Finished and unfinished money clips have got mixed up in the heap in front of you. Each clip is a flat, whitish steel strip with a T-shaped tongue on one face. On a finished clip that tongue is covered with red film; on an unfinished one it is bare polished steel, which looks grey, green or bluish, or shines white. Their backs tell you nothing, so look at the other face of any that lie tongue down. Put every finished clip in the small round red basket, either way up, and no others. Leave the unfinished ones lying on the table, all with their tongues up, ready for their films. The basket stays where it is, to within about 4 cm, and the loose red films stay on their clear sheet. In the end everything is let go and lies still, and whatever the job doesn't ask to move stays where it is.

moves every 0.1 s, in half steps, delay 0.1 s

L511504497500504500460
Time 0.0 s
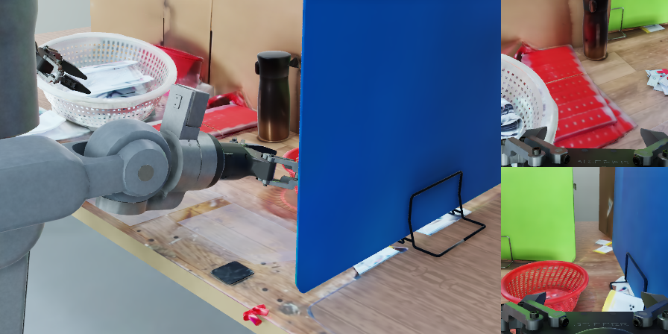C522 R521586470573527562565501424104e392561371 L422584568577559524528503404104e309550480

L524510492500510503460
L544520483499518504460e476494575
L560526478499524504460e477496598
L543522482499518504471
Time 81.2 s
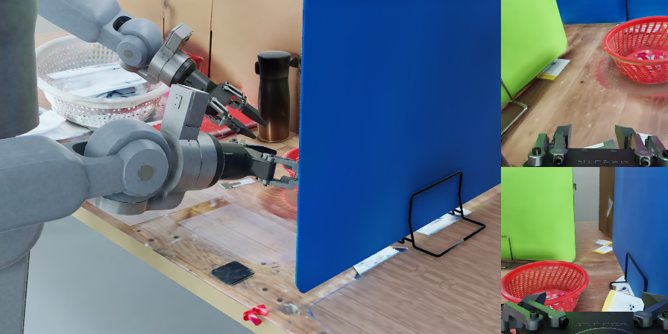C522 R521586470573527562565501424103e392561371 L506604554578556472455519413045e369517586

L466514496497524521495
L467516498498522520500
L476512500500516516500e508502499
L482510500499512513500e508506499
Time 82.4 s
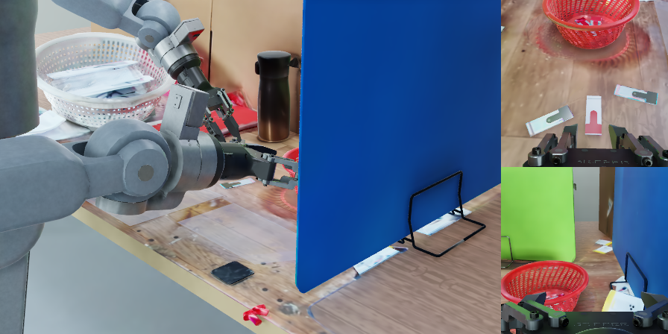C522 R521586470573527562565501424103e392561371 L493610551551571451430501429036e374514587

L497504503
hold
hold
hold
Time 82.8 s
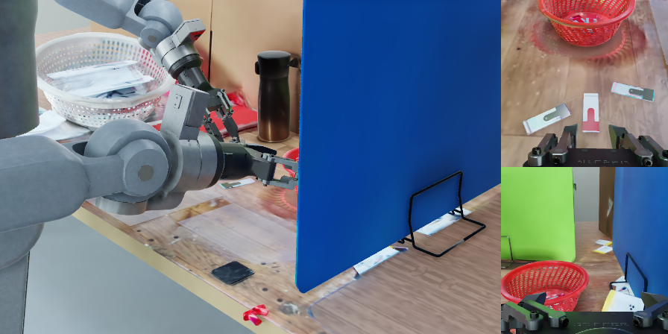C522 R521586470573527562565501424103e392561371 L492610551549572450428500430036e376515587

L512510489
L523518477
L535528464
L537536461
L524534473
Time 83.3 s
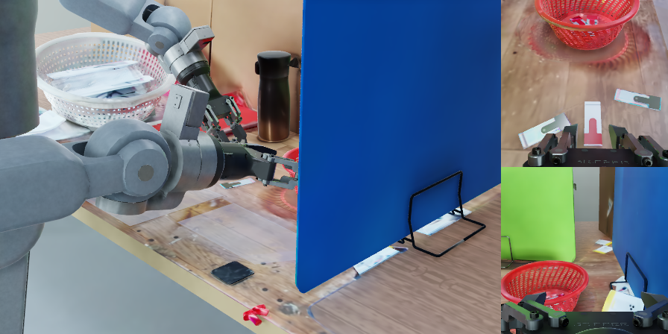C522 R521586470573527562565501424103e392561371 L498614546549572450428501430036e381517586

L509532490
L503522503
L501512499
L500506500500500500481
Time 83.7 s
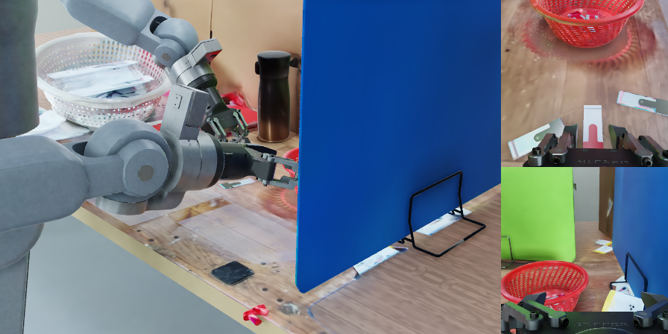C522 R521586470573527562565501424103e392561371 L500619543548572450428500430036e385520585

L500504500500500500481e497510497
L499504501500500500486e494510498
L499504501500500500495
L497498500500500500495
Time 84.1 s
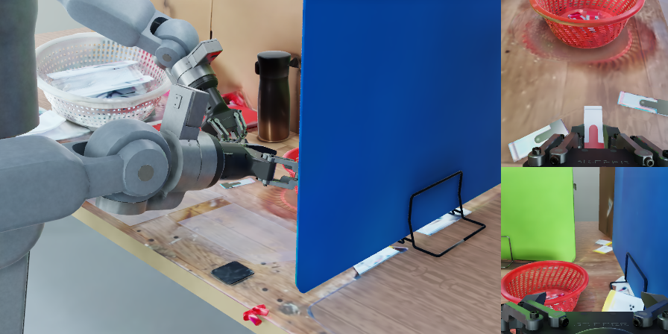C522 R521586470573527562565501424103e392561371 L501619543549572450428500431022e385521584

L496494502500500500495
L501470499501500501505
L507448493
L523422477500500500500
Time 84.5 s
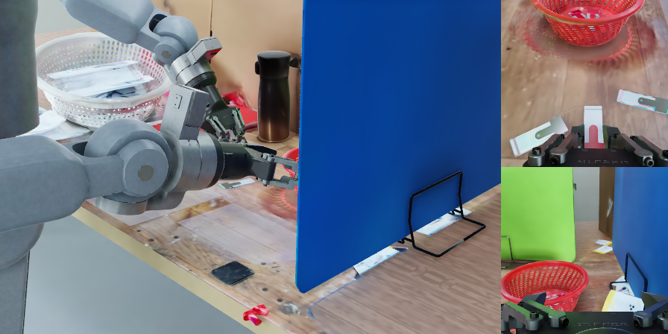C522 R521586470573527562565501424103e392561371 L500617544548573451428500430022e384520585

L529414470501500501500
L529420470503502500500
L524436473e506496500
L512468484e501508499
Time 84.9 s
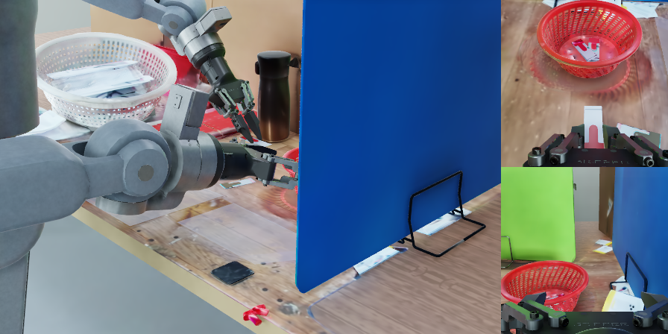C522 R521586470573527562565501424103e392561371 L505602540547575453429500430021e385515586

L506486490
L500500494
L501496496
L501496496
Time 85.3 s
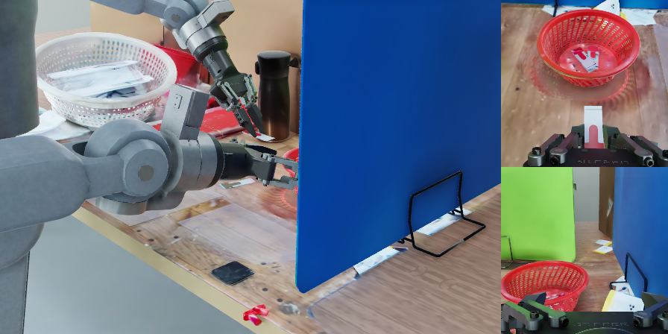C522 R521586470573527562565501424103e392561371 L506600539547574452429500430021e385515586

L501496496
hold
hold
hold
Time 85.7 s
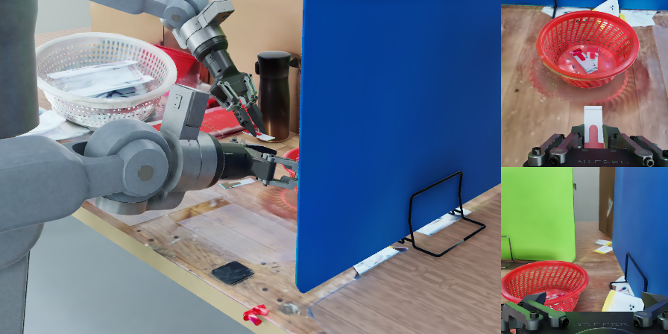C522 R521586470573527562565501424103e392561371 L506600538547574452428500430021e386516586

hold
L515496486501500501500
L528490471
L546482458503500503500
L551480457
L555478453503500500500
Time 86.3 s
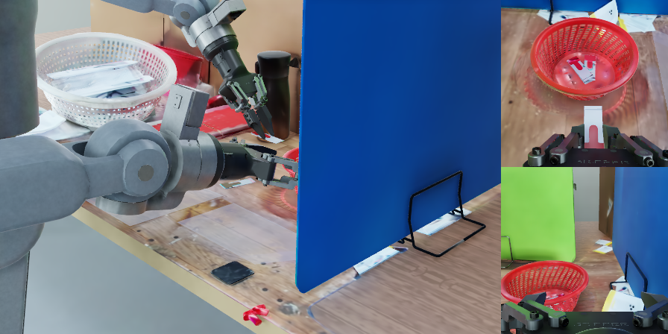C522 R521586470573527562565501424103e392561371 L511598531545576453428499430021e392516584

L554486457504500501500
L557490454504500501500
L557492454503498503500
L554498457504498504500
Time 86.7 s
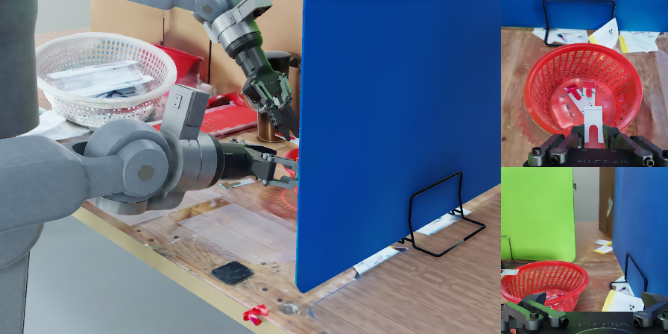C522 R521586470573527562565501424103e392561371 L522596520543578454428500431021e404517581

L557500457e569488470
L554502460504498501500e566482471
L542528473506498502500
L537550477
